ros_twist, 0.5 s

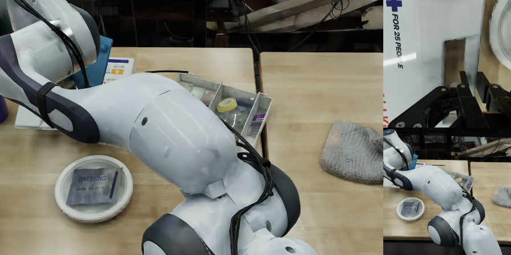R 724 193 81, -3 0 -100, -90 43 3, 18. Camera -16 208 900, 60 -23 -77, -37 -93 -1

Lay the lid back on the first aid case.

twist: {linear: {x: 0.000, y: 0.000, z: 0.003}, angular: {x: 0.00, y: -0.01, z: 0.00}}
gripper: {position: 0.000}
